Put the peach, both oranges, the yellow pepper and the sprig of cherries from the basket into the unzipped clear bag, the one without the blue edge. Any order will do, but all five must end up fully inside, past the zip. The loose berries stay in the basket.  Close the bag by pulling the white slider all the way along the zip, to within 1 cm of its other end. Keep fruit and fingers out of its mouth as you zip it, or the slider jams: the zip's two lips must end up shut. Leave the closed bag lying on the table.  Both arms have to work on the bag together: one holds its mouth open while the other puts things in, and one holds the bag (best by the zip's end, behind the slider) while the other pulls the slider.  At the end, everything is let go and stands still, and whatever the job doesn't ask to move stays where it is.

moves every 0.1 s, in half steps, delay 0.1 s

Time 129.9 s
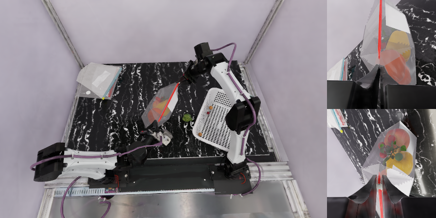C559 R518689400443578526568563463007 L494689347549500587568562461001

R572550473509506509494 L552554472505498521500
R571546477513506512494 L550556474508498519500
R559556483514504516494 L539564479509496521500
R543562491514502516494 L530566486509494521500
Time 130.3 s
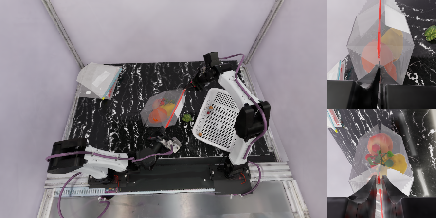C559 R530700394439574529564567462007 L505700341551503586561570462001

R516558504514500518494 L504564497509492521500
R490544517518500520494 L481554508512492520500
R456520533518496518494 L453534520510488513500
R432510542516494514494 L434522528509486509500
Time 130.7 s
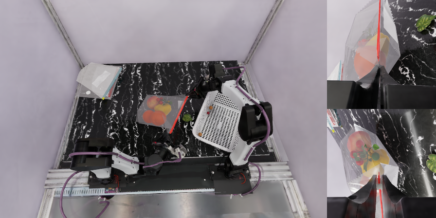C559 R529709394434568530559573465007 L504709341550504587555576466001

R430500546513494510494 L432510530505486507500
R425500551511492507494 L432508532503484504500
R423498551509492505494 L432504530504484502500
R417496552507490505494 L428504531502482502500
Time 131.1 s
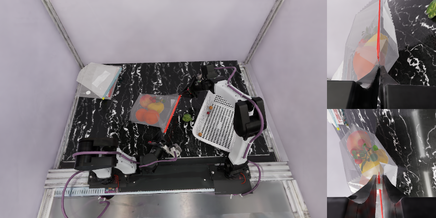C559 R518710399430566528558575469007 L497711345545504589554579470001

R413500552507490505494 L426504531502482502500
R415502550505490505494 L426504531502482502500
R418504546506492503494 L426506531502482502500
R420508546504492502494 L428508529502484502500
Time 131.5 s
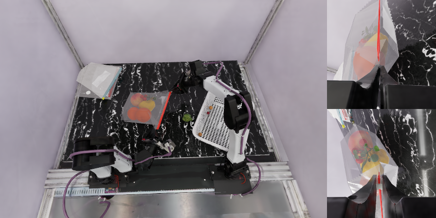C559 R502711405425562522558578477007 L486712350536504593555580476001

R422508547504492502494 L428508529502484502500
R439508539 L441504523502488502500
R467506526 L460502513502492500535
R494502515 L477498507502496498535
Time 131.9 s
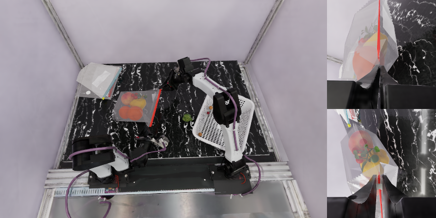C559 R492712410423560520557580481007 L479713353530504595555581479021

R505500509500504496494 L483496504502498498528
R502504500 L483500504
R500506496 L486504502
R501508494494500497494 L486504502
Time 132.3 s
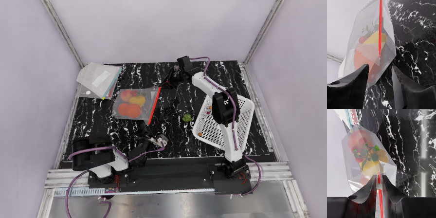C559 R492711412423560523557580481007 L478712353530503595557580480035

R501512492495500495494 L488504502
R497532494494500499494 L486488484
R492550497496500501494 L486472466
R488564499497500506494 L484454454
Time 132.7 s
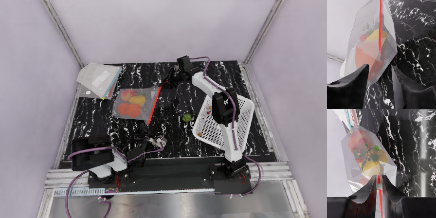C559 R492712413424560523557580481007 L477710351531502595557580480035

R484572498497498508494 L482454453497496506500
R486560496497498506494 L476478469496490516500
R484544496499496506494 L480488483495488522500
R489538491497496506494 L491486493495490522500
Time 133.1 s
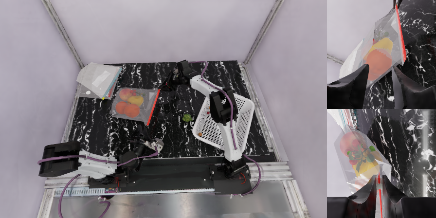C559 R491720415422558524555581481007 L476703345533500594560577479035

R492538487 L497474496498492516500
R492538485 L499466496499494508500
R492538485 L499474494499494508500
R494536483496498501494 L500478496499496510500
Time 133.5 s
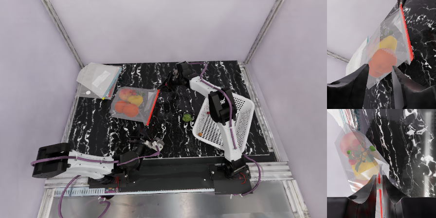C559 R490721415421556524553583481007 L475699344531502595557579480035

R496536483 L500476496499496506500
R496536483 L500474496500496504500
R496534485 L500472496500496504500
R496532485 L500478496500496504500
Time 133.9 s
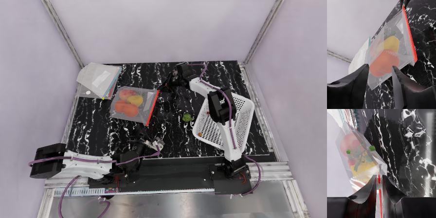C559 R490723416421555525552583482007 L475697344531502595557580480035

R498532484 L500482498500496504500
R498530484494498499494 L500486498500496504500
R500528482494498499494 L500488498
R500528482494496499494 L500486498
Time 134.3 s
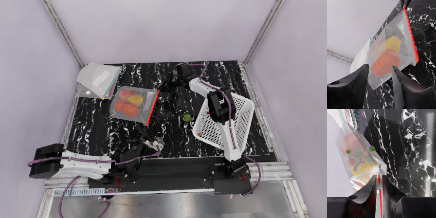C559 R489723416420555525552583482007 L475697344531503595555581480035

R498528482494496499494 L500484498
R500524484494496497494 L500486498
R500522484494498497494 L500494500
R500518484494498497494
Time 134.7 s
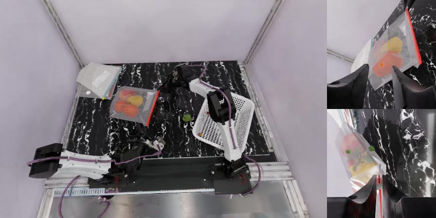C559 R490725415420554525551584482007 L475695344530502595556581480035

R500516486494498497494
R499510488494498497494
R499508490
R499506490
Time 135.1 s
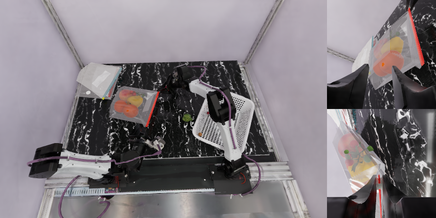C559 R490726415420555525552584481007 L475695344530503595556581481035

R499506490
R499506492
R499504494
R499504496
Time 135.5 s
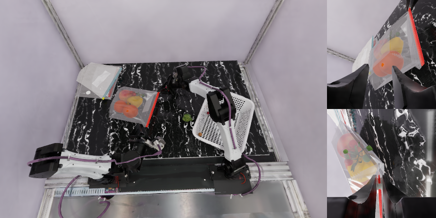C559 R490726414420556523552583480007 L475695344530503595555581481035

hold
hold
hold
hold
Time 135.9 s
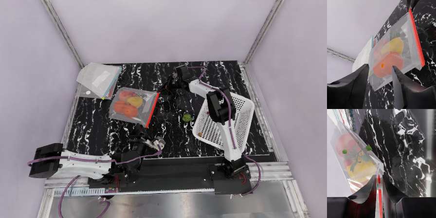C559 R490727413420556523552583480007 L475695344530503595555581481035

R500498502502500500529
R500498502502500500529
R500494504504500500525
R498480514508502503500
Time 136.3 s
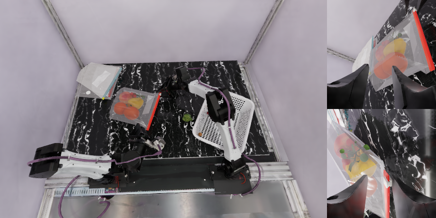C559 R490730411421559519555581477035 L475695344530503595555581481035

R500474518511502505500
R500474518509502505500
R500474518509502505500
R519452512509502505500
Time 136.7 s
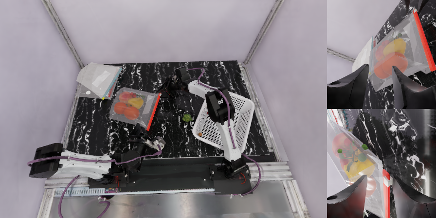C559 R489730412421558520554581478035 L475695344530503595555581481035

R536430504507502505500
R542390499508500503500
R545352495505500505500
R535322492505498505500
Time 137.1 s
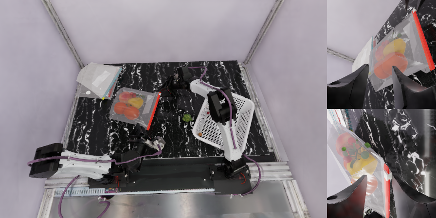C559 R494723413422558522554581478035 L475695344530503595556581481035

R520354488503496504500
R514356482
R513410475494496501500
R513444477492496501500
